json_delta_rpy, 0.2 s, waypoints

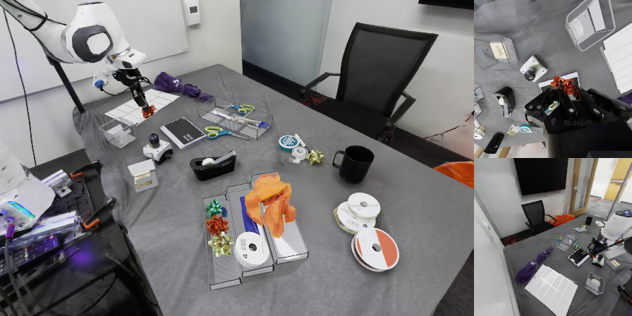R 434 148 162, 14 -1 -99, 28 96 3, 24. Camera 262 -714 603, 41 62 -67, 81 -59 -5

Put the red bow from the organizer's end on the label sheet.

{"arm": {"position": {"x": -0.6, "y": 36.6, "z": 1.2}, "rotation": {"roll": -1.3, "pitch": 0.7, "yaw": -0.6}, "grip": 0.00}}
